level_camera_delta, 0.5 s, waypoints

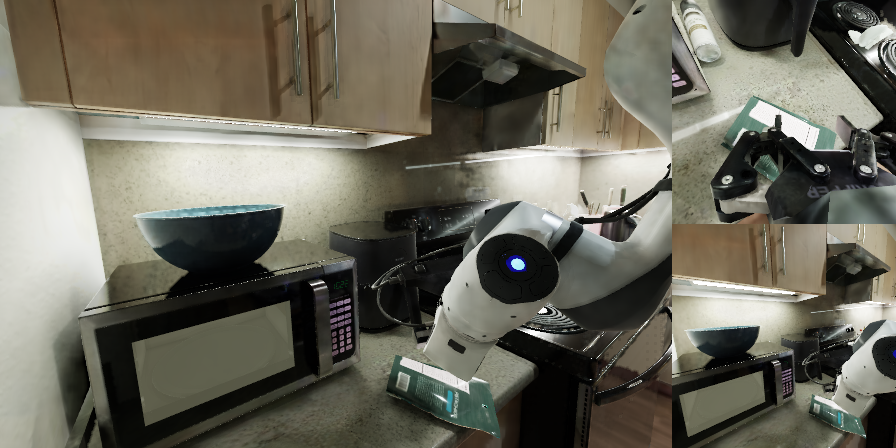R 203 315 505, 9 67 74, 99 -16 2, 69. Camera 446, -1 14 99, 100 4 0

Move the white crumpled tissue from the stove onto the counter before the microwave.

R594477631466547540499
